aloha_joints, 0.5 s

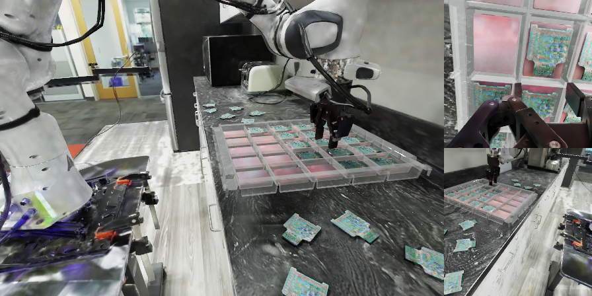R joints -5 37 0 -91 2 132 -8, 716 -53 65, 7 2 -100, -2 100 2, 55. Camera 334 -521 324, 17 88 -45, 98 -21 -3
[-0.086, 0.652, 0.007, -1.580, 0.033, 2.303, -0.140, 0.63]

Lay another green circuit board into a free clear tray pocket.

[-0.344, 0.668, 0.127, -1.523, -0.032, 2.190, -1.065, 0.63]
